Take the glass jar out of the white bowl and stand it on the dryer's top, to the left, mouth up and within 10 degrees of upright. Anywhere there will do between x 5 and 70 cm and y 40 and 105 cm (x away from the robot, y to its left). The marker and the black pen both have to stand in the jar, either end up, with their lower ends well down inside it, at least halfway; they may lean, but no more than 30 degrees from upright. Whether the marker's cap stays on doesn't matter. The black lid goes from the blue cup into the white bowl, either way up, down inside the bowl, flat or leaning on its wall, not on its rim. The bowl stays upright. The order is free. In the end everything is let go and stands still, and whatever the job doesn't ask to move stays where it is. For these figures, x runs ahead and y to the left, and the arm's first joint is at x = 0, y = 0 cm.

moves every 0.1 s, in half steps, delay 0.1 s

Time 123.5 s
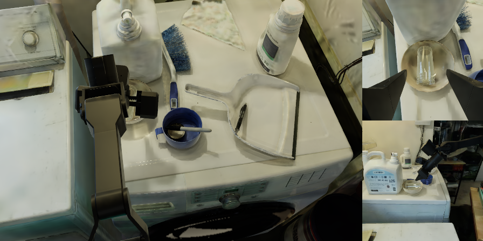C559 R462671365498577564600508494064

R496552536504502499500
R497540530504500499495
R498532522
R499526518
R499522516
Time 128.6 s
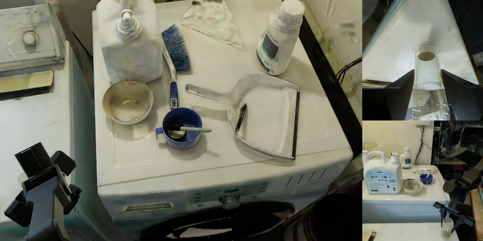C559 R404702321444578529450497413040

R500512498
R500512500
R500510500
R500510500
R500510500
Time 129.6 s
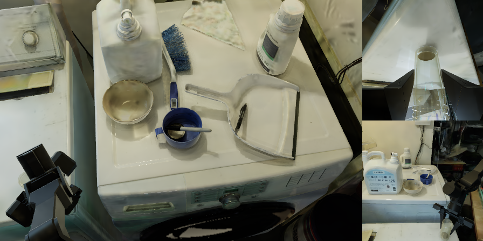C559 R404704322443577531450498413040

R500504500
R500506498500500500530
R500504498500500500530
R502504498500500500520
hold
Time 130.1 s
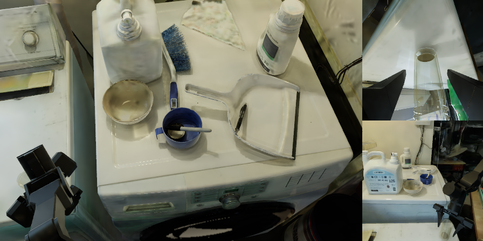C559 R404704321444577530450498413071

hold
hold
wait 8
R509472497
R515446492
R525408486
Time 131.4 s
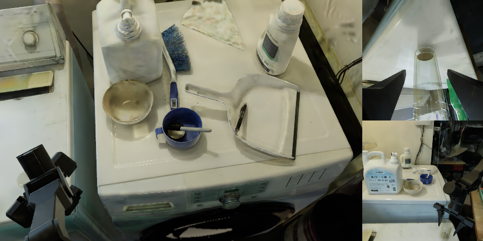C559 R405701321444577530450498413070

R532388481
R552388503507494493500
R572398528516490488500
R592432556528482480500
R602460572535478475500
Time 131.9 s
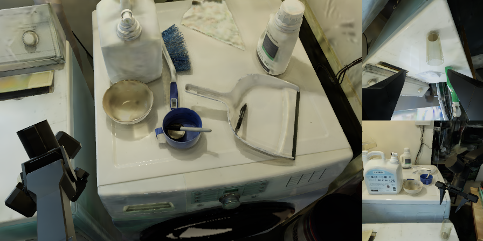C559 R415678322446577532453504412070

R611478575535474469493
R616482572534474469493
R619484564532474467500
R622484561532476467500
R625484553530474464495
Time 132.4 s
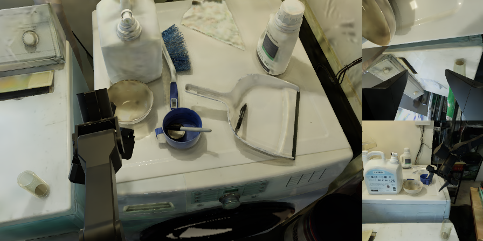C559 R444671340456578544482540410062

R628484548526474464495
R632484538524476463494
R634484532522476463500
R634484524521474461500
R633484518519474461500
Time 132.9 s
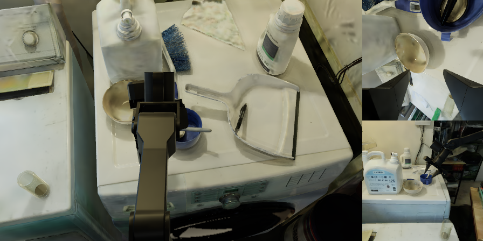C559 R473668349467579552513558420056

R636484510519474461495
R637486505515476460494
R635484494513474460500
R633484490511474459500
R633498490508478463500
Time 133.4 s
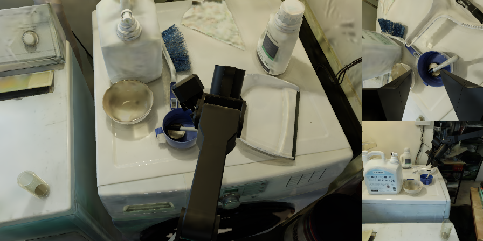C559 R510664351481580557553557438047

R631510491508480467500
R607534502503488480500
R584546510502494490500
R553544511
R537532508
